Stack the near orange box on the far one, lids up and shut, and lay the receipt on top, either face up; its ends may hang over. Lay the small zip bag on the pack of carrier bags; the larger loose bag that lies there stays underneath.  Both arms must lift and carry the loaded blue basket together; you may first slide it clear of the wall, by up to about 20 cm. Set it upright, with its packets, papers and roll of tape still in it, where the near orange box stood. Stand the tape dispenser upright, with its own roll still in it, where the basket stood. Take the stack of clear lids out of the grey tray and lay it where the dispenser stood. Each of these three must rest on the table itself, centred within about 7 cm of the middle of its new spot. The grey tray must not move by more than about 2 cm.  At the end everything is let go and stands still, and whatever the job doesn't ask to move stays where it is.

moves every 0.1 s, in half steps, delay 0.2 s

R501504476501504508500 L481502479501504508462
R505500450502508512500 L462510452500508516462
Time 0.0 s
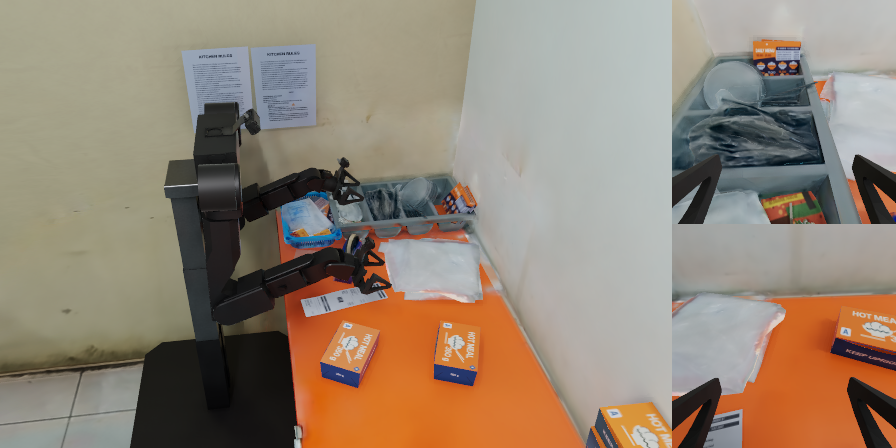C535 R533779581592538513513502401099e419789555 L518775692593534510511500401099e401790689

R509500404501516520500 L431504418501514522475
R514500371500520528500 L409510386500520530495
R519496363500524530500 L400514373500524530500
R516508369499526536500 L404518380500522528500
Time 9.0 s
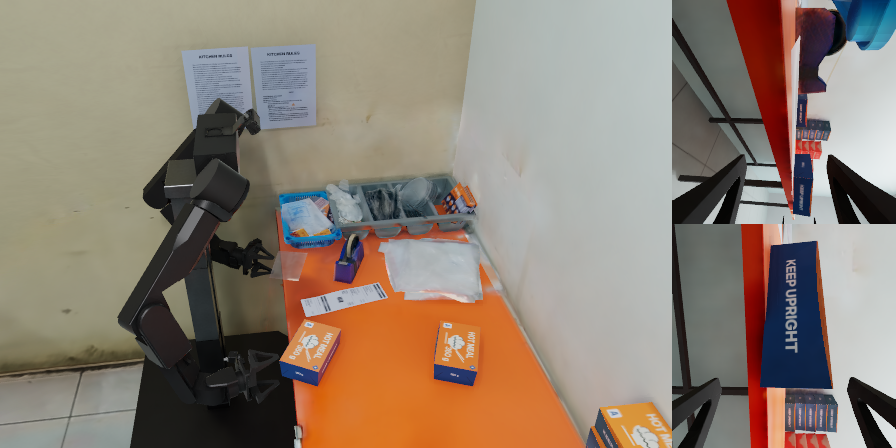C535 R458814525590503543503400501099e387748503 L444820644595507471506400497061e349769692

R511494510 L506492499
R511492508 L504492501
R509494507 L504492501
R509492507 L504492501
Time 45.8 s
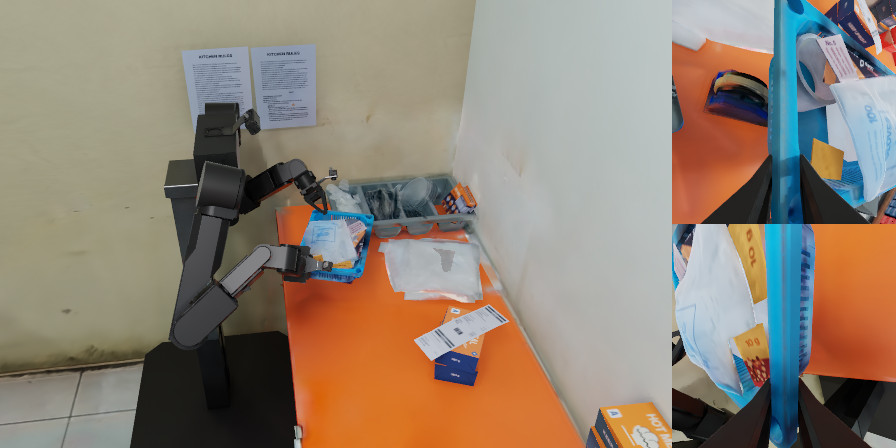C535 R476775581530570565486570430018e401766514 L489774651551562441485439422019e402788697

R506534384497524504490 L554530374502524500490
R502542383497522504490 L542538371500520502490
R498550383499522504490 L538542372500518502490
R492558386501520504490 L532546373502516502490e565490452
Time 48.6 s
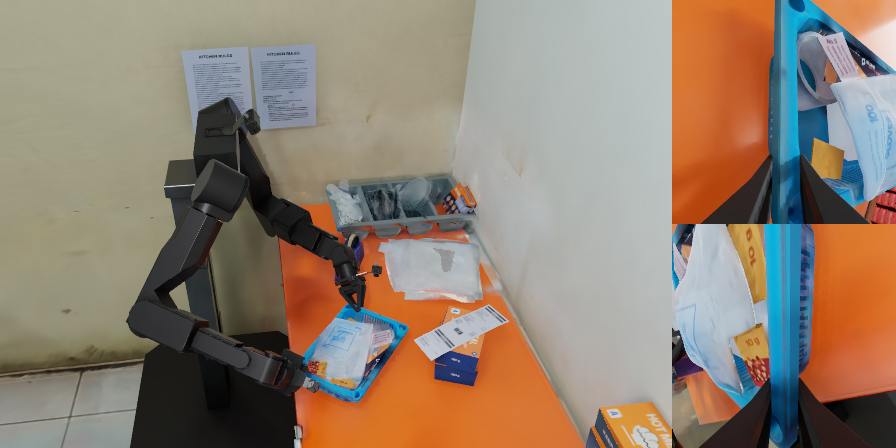C535 R476808512550571550463569438018e380755512 L513808573528563427460438432019e451780668

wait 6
R495492495500502500540 L499494506500498500540
R489480488500502500540 L496488512500498500540
R484454484500500498540 L491474519498500500540
R481430479501500496540 L486458514496502499540e502498527
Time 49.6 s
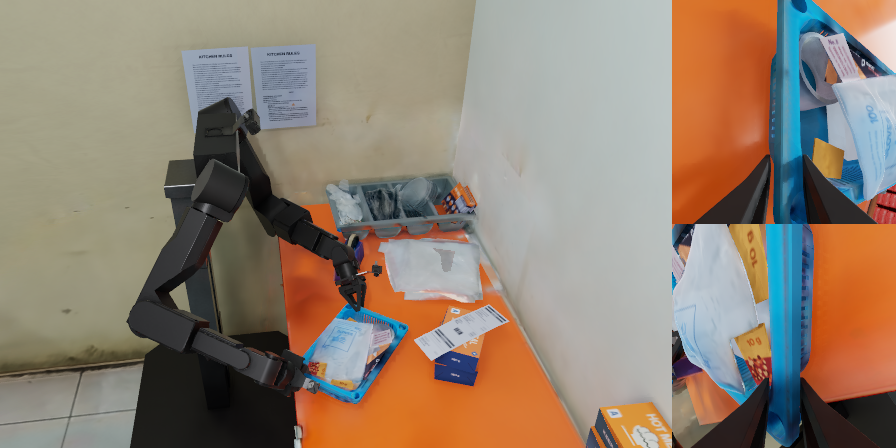C535 R476809512550571550462569439033e379754512 L513808575528563428461439431034e451779670

R484396484497496495540 L489436525501492492540e500500530
R495366493497494495529e472430468 L493426539510484483529
R519366539491484489512e485436466 L493408537511478475512
R531386581486476484500 L491406535513474476500
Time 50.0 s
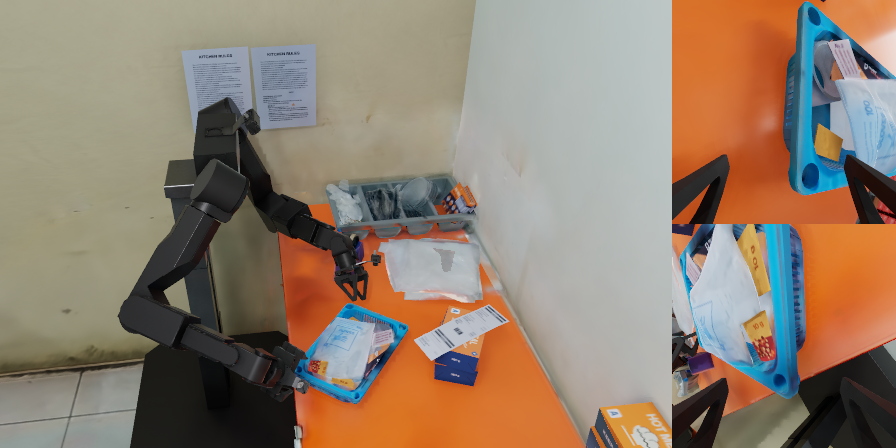C535 R471798507551570550458571443093e375750512 L513802584533566433466442426092e451779675

R542436637489470480500 L486412541515472478500
R549474660489468478500 L491416549515470476500
R546498680493462479500 L497420562515472476500
R550490681491460475500 L502422571515474476500e542472530
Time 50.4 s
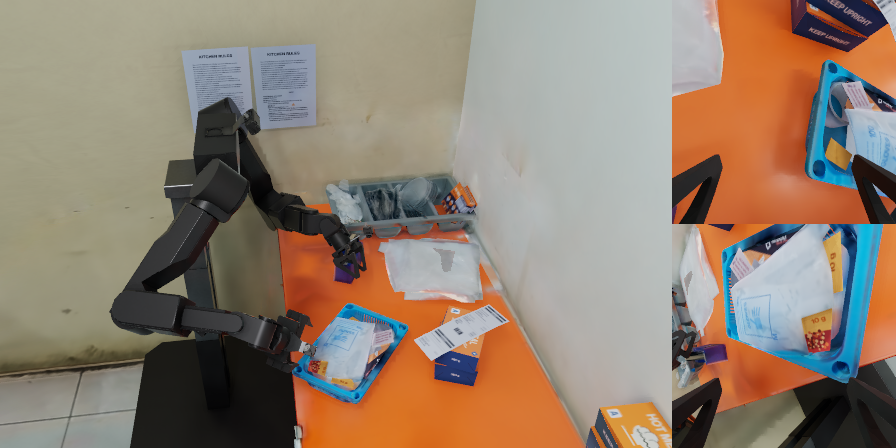C535 R475784520550572548468567433099e374745508 L515788597557568454478459412098e452779678

R542492679492456473500 L507434584515474478500e541468542
R538492679490452470500 L506442586517478478500
R533494672486446468500 L506452590515478482500
R529492670485442464500 L508458590514480484500
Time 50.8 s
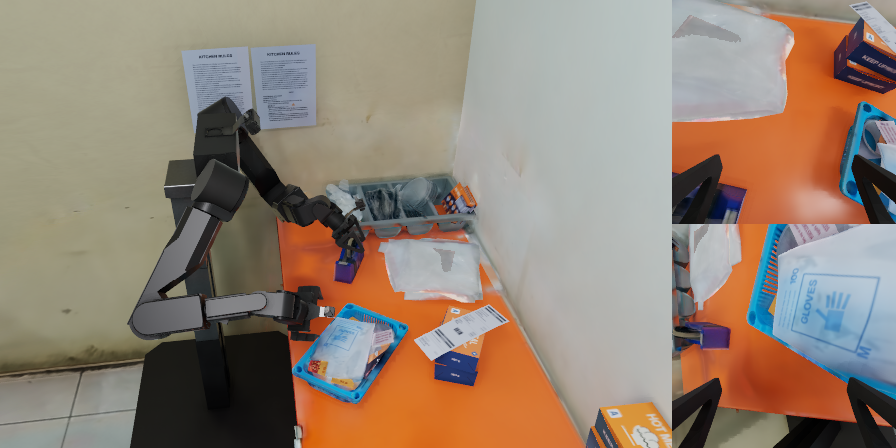C535 R485788550549570552494562422099e386753508 L517775615575563478494474404098e458774685

R527492657485442464500e603548512 L509458594514478484500e480504540
R524494649485442466500 L509458594514478484500e461520531
R523500642484446468500 L505470598506474489500
R523508642484448470500 L508470606510474487500
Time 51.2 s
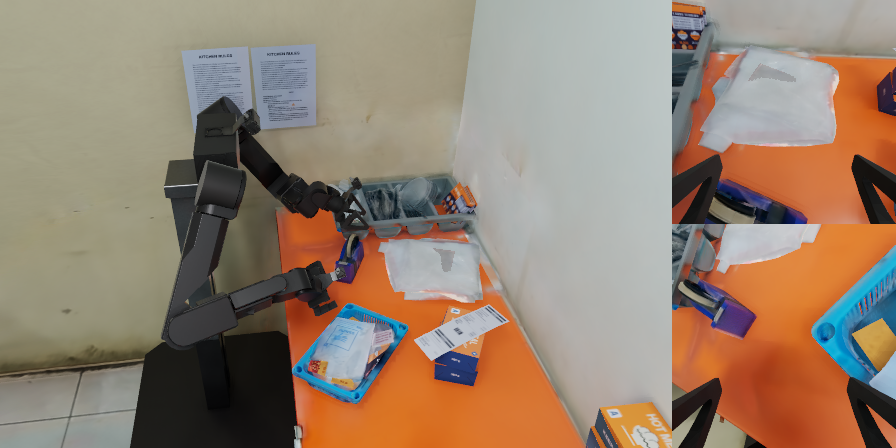C535 R492790580544567560538546420099e404763510 L520765635584554499507488401098e460770696

R521512642486446470500 L512464607512474486500e454520528
R523510640484446470500 L512460603512474484500e445530515
R523512624483454473500 L501474595506474489500
R520508618487458476500 L503474581510478489500
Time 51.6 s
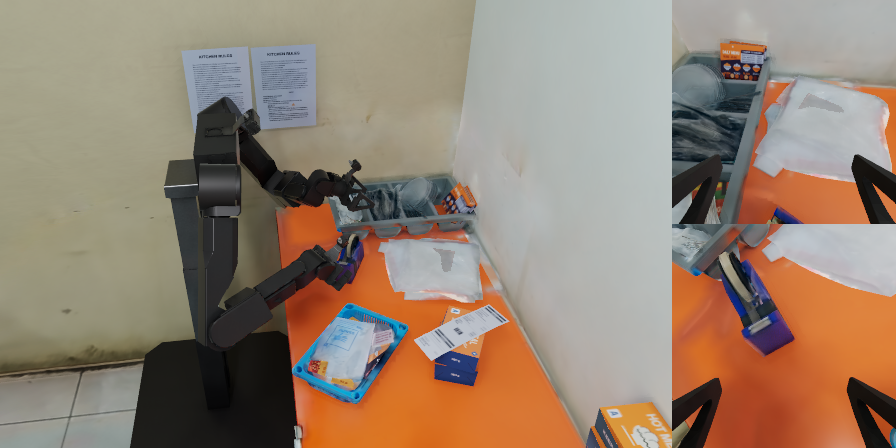C535 R498793609536567565578517440099e428772519 L524757660588542523527496404098e453772704

R512508586490468483500 L505476569508482489500e465520501
R508504562493476489500 L504482547505488493500e464528483
R502500529497488494500 L492504515494492499500
R498496514 L493504491
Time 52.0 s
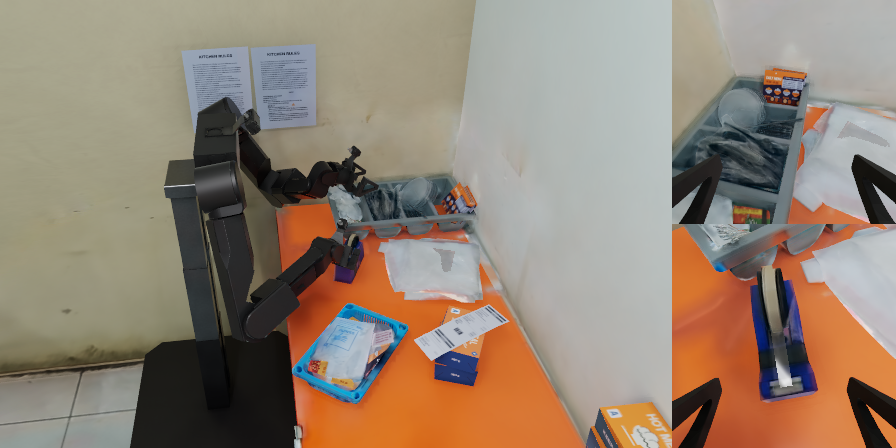C535 R501795625530568567590502457099e443776528 L525752674587534536537502407098e448773707

R495494505 L496500483
R493494507 L496500487
R493494507 L496502487
R493492507 L496502487
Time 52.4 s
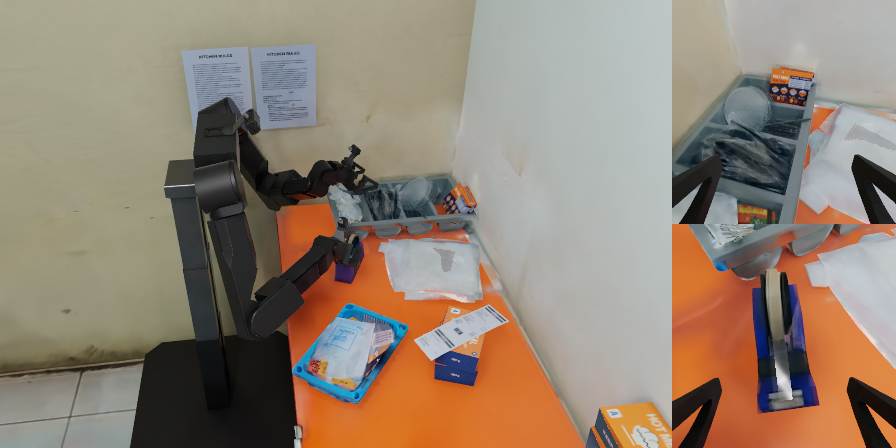C535 R502796627530568567591500459099e446776530 L525753676586534537539502408098e445776706

R493492505 L495502489
R495492505 L497502495
R497494504
R498496502
